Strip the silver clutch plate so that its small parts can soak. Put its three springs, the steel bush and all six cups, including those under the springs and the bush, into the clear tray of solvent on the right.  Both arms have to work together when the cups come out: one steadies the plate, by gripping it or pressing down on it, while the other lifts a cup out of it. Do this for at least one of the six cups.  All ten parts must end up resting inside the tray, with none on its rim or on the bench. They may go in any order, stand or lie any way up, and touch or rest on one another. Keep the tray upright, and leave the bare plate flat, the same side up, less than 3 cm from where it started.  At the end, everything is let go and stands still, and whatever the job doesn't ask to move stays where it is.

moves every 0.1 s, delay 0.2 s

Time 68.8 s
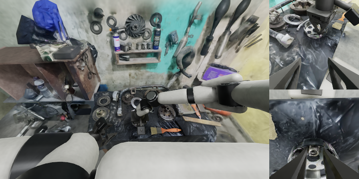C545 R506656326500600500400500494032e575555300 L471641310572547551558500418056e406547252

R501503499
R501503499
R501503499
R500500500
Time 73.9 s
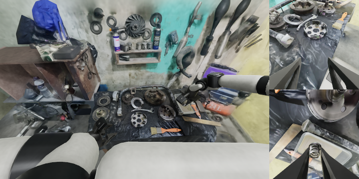C545 R584639352496600497447501585023e605538282 L471641310572547551558500418056e406547252

R507512505501506499500
R501512505501505500500
R500512506502506499500
R501511505501506499500
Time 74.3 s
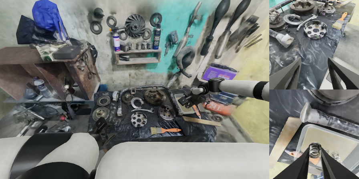C545 R590646353498600498458501591023e605542283 L471641310572547551558500418056e406547252

R500511502500504499500
R500509503501503499500
R500507504
R499505504501502500500
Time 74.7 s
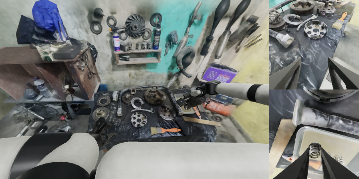C545 R591651353500600499464501593023e604545284 L471641310572547551558500418056e406547252

R500505504
R500504505
R500505504
R499503503
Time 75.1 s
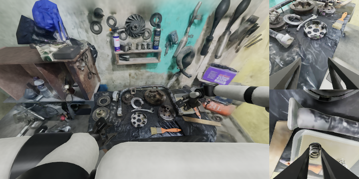C545 R591654353500600499466501594023e603547284 L471641310572547551558500418056e406547252

R499501503
R499498504
R499497505
R499497504
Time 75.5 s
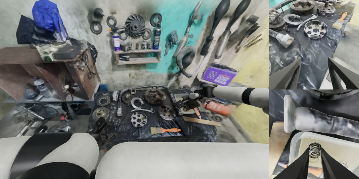C545 R591656353500600499466501594023e602548285 L471641310572547551558500418056e406547252

R500497504
R500498503
R500498502
hold
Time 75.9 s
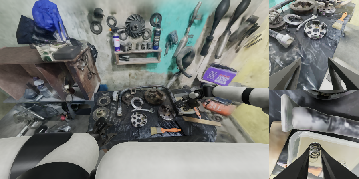C545 R591655354500600500466500594023e602548285 L471641310572547551558500418056e406547252

hold
hold
R500499500500500500514
R500499500500500500508
hold
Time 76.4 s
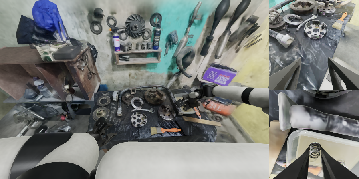C545 R591655354500600500466500594024e602548285 L471641310572547551558500418056e406547252

hold
hold
hold
R500489500
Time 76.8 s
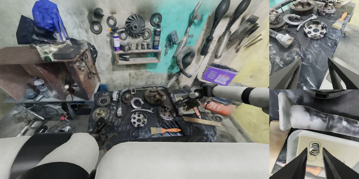C545 R591655354500600500466500594031e602548285 L471641310572547551558500418056e406547252

R500478500
R498468499499500501500
R501461500
R492465497499500502500
R482472494499499503500
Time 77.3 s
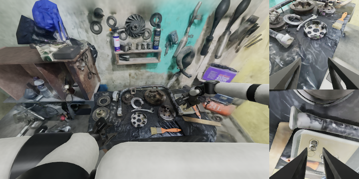C545 R589647354498600500465500594031e604544283 L471641310572547551558500418056e406547252

R474481490498499503500
R471485489498500503500
R469489490
R469491490499500500500
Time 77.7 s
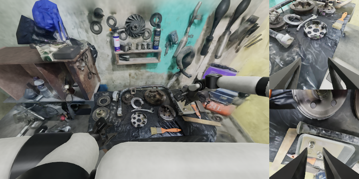C545 R580638353494600499464499593031e606537282 L471641310572547551558500418056e406547252

R467494490499499499500
R464495490
R461496490499498501500
R462498490
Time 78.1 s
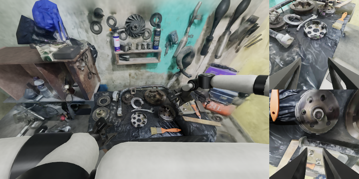C545 R568635349494600498464500593031e605536282 L471641310572547551558500418056e406547252

R464499490499498500500
R462499489
R462499489e492509508
R463499489500498500500e491510508
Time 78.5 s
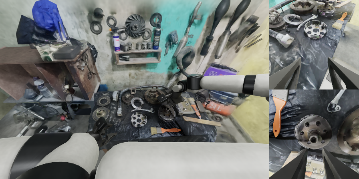C545 R553635346494600498462499592031e602537285 L471641310572547551558500418056e406547252

R463500489
R463501489
R463504488499498500500
R463506487499497500500
